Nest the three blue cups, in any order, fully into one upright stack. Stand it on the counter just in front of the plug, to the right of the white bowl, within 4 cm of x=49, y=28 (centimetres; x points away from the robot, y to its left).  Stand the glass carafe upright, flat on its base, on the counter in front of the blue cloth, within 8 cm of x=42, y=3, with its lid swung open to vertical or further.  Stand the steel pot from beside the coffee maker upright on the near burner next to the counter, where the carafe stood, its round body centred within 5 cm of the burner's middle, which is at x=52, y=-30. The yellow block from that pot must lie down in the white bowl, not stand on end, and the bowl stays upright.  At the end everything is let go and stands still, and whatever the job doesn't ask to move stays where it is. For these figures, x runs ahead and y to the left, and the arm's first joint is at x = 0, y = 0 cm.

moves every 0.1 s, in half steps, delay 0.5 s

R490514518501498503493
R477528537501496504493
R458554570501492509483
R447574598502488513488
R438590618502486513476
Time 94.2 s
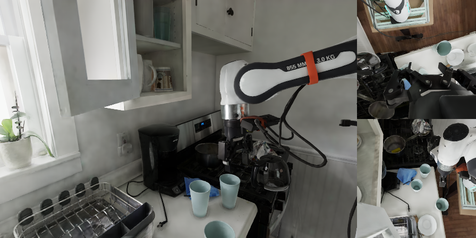C512 R552575382507599488418499443088e642494320

R434598630502486513486
R434594630502486513475
R431588627504486514485
R442568605503488511483
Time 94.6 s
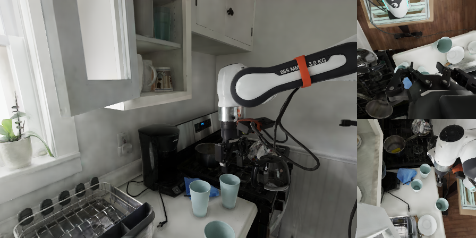C512 R546580389502599490420496441069e638493324

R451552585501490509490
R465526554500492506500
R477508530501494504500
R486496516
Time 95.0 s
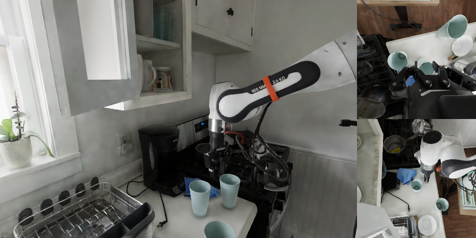C512 R537595406495599491424491436047e627491336

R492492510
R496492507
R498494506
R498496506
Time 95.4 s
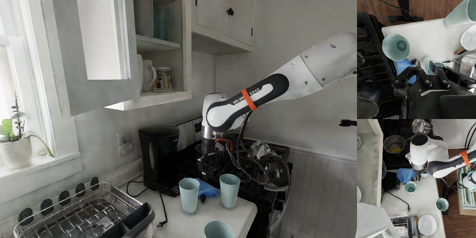C512 R532602416493599491426489433037e620492345

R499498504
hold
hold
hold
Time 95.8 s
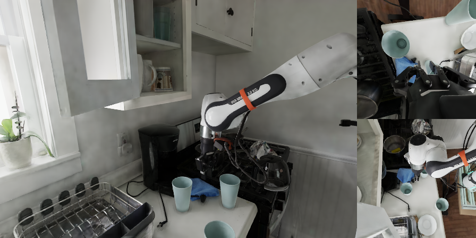C512 R531602416493599492427489432037e619493346

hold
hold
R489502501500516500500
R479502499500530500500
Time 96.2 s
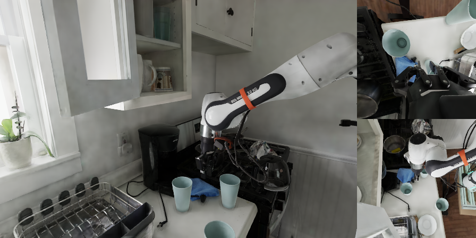C512 R531601417492599492427489432037e619493346

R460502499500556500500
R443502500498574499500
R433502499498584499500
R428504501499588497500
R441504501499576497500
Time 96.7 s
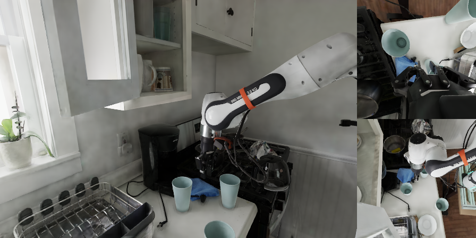C512 R530601417491599492424488436037e618493346

R453506503501560496500
R473504506502538494500
R487504506504522495500
R496502507504512495500
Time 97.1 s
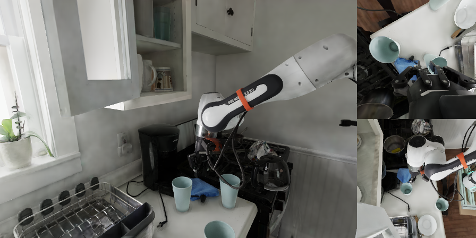C512 R522601417487599495406486469037e616493347

R498502506504506495500
R501504504504504495500
R501504503504502495500
R500504500504502495500
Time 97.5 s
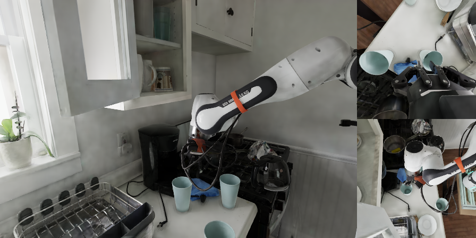C512 R516601416486599496401486493037e614494349

hold
hold
hold
hold
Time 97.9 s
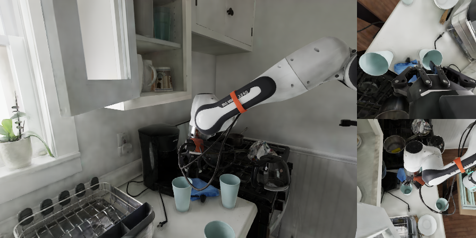C512 R516601417487599498401486495037e613494349

hold
hold
hold
hold
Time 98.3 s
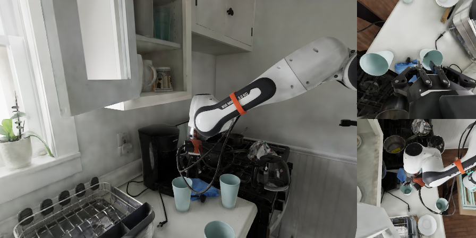C512 R515602417488599499401488495037e613494350

R501526503
R497552501
R495570503
R496578501
R498558499500500500463
R501532496502500501463
R501510496501500503467
R502500494501500503477
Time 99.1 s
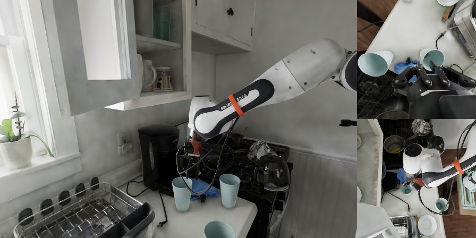C512 R515606417488599498401488495037e611495351

R504498495501500503487
R504498495
R504498495
R504498493
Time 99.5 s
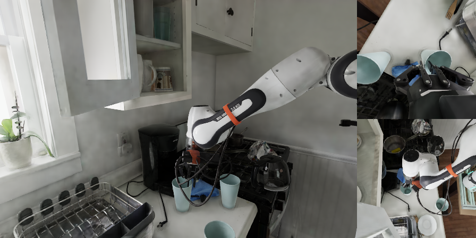C512 R514613418489599498401489495013e608496355

R506498494
R506498494
R504498495
R501498496
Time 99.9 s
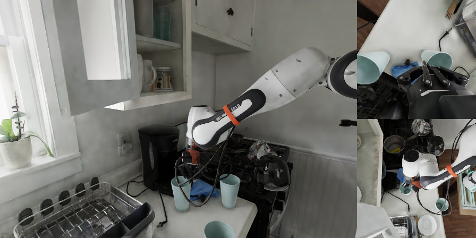C512 R514613418489599498401489495003e608496354

R498478487
R495458477
R487456430
R486462384
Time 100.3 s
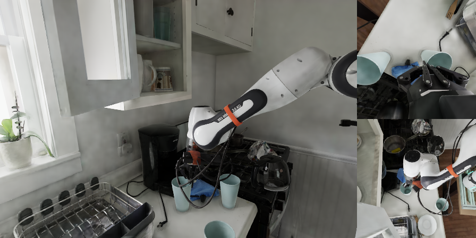C512 R515613417489599499401488495003e609496354

R484478345
R486488327
R491502337
R491512354
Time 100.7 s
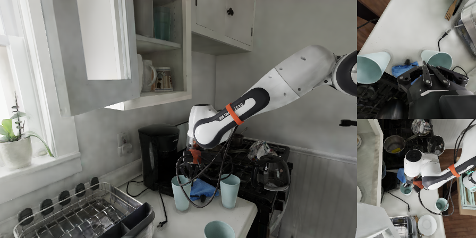C512 R513610415487599500401487495003e611495351

R497528408
R498540455
R499532489
R497520503
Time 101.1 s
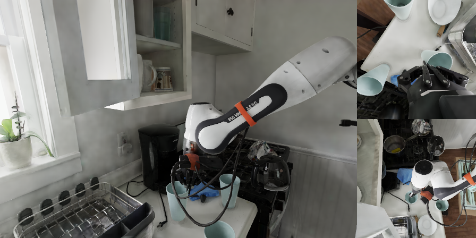C512 R509607391488599499401488494003e614493344

R492510506
R489504507
R490504505
R489502503
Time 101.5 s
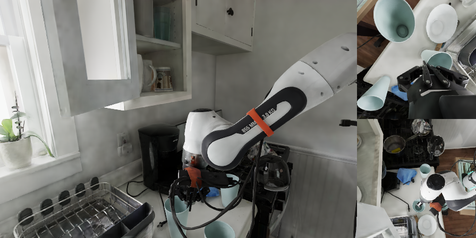C512 R510611379488599499401488494003e616492340

R489500501
R490498499
R492498497
R497498497
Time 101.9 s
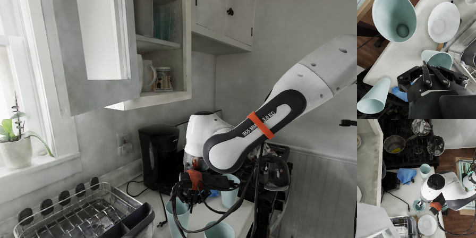C512 R510613380488599499401488495003e616492340

hold
hold
hold
R504498499
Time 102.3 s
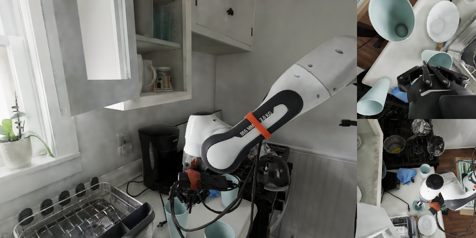C512 R509613380488599499401488495003e615493341

hold
hold
hold
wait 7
R502498501502500501524
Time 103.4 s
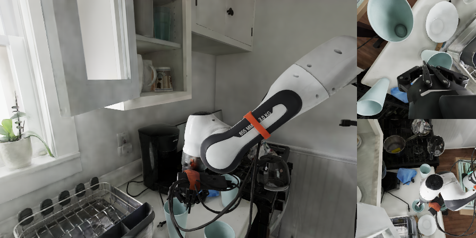C512 R509613380488599498401488495003e615493341

R502498501502500501524
R502500501500500500521
R502502501500500500512
hold
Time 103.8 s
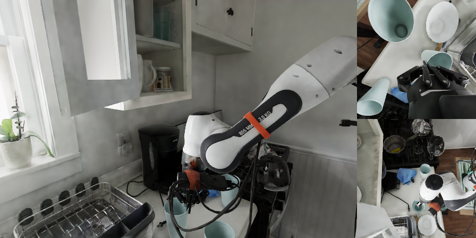C512 R509613380488599498401488495003e615493341

R502504501
R502504501
R502504501
R503504499
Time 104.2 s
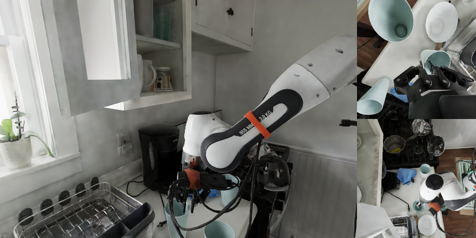C512 R509612380488599499401488495027e615493341

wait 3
R504474499500500500505
R506446500500500500505
R533420482500480500509
R558402464502460501505
R591416442501436503500
R616440424501422503500
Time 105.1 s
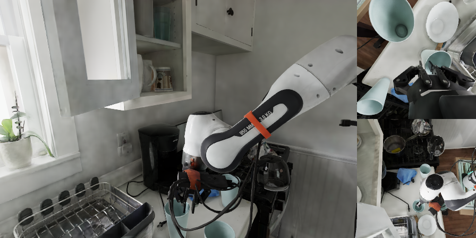C512 R509612380488599498401488495029e616492340

R631466415501414504500
R634482412501414504500
R605506431503432505500
R575526451502452507500
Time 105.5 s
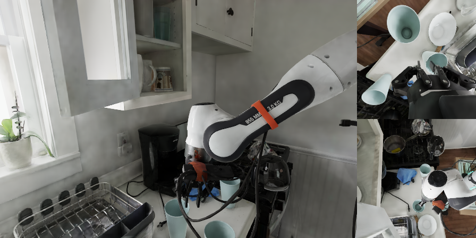C512 R515602376490599496403489480037e624492335

R543524472501472504500
R518516489501484504500
R500504500500492506500
R492498504502496507500
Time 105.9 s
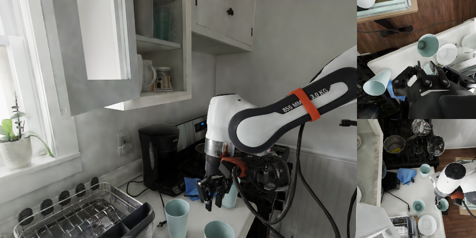C512 R532599364493599492419489442037e639492326

R491496503502498507500
R489496503502498507500
R491498501502498507500
R495498503
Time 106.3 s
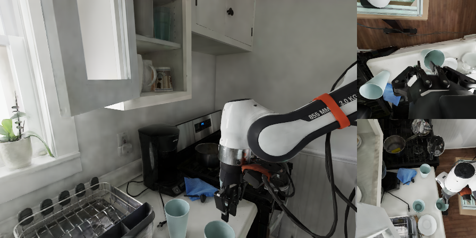C512 R539602361495599491426490433037e646494323

hold
hold
hold
hold
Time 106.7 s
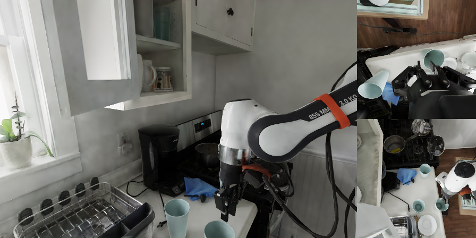C512 R538602361493599491427489433037e647494323

hold
hold
R497526497
R494552494
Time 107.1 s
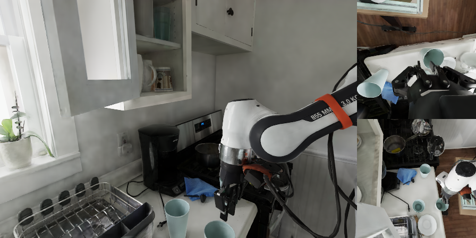C512 R538601361491599492427488432037e648494323

R492568491
R490574491
R490554492499500497463
R491532495499500497463
R491514497499500497467
R492506497499500497477
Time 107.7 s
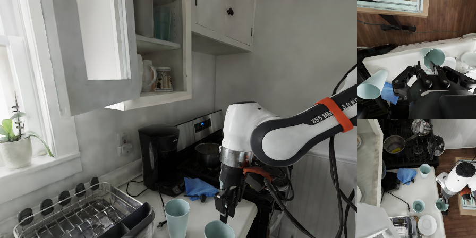C512 R538606361490599492427487432037e646494324

R492504497499500497487
R492504497
R492504497
R492504497
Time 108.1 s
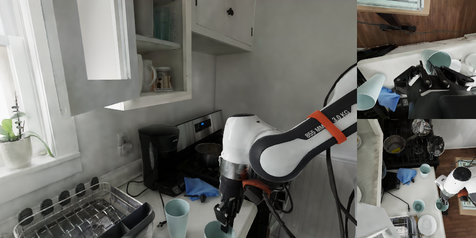C512 R538612360491599492427488433013e643493326

R494504500
R497504501
R499504502
R503504503
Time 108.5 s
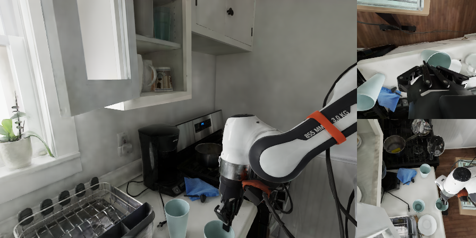C512 R537612360491599492427488433003e642493326

R497478509
R491454514
R477406526
R467364536
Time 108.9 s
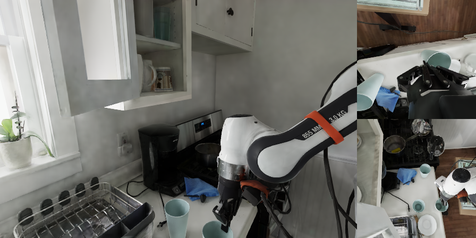C512 R536612360491599491427488432003e641492327

R459334548
R460320556
R446336575
R430358591505500497498
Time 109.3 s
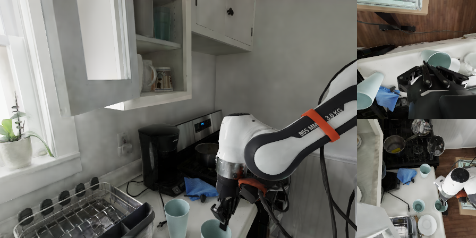C512 R534609361491599491427487433003e640492327

R410410607504500495498
R396456617503500492498
R409490605501498490498
R424506589501498490498
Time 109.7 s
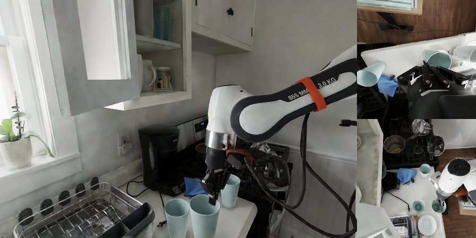C512 R525586366489599490427485433003e638492328

R457502560503498491498
R486490537504498493498
R505478523506498494498
R516472516506498496498
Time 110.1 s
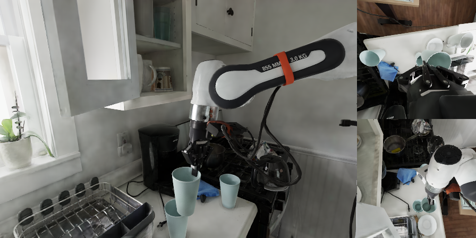C512 R511575380488599490427484433003e628491334

R521474513508498496498
R521478513508498496498
R520482509506498496498
R515486505
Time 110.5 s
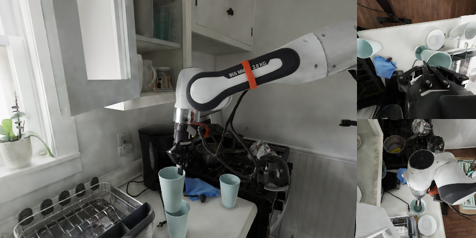C512 R503579385490599488427485434003e617492342

R510492501
R503498497
R501502496
R499504496
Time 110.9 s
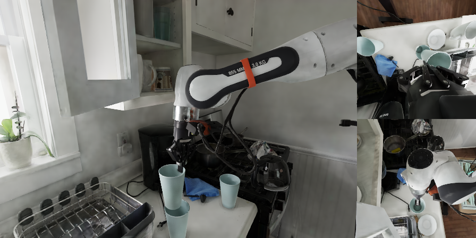C512 R504576387491599490427487433003e617492342

R501504498
R500504500
R500504500
R500504500
